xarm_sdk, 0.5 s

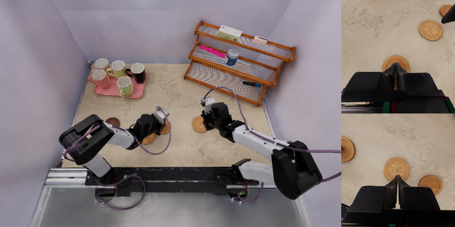R 274 -175 55, 63 29 -72, 42 -91 0, 0. L 277 43 31, 64 -61 -46, -69 -72 0, 0. Camera -109 11 851, 48 -1 -88, 0 -100 0
right.set_servo_cartesian([273.9, -175.4, 55.1, -179.8, -43.9, 24.8])
right.set_gripper_position(0)
left.set_servo_cartesian([276.5, 42.6, 31.2, 179.8, -62.4, -43.5])
left.set_gripper_position(0)

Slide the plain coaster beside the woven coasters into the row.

right.set_servo_cartesian([273.8, -175.4, 54.9, -179.8, -43.9, 24.8])
left.set_servo_cartesian([277.0, 35.2, 10.3, 180.6, -64.1, -44.7])
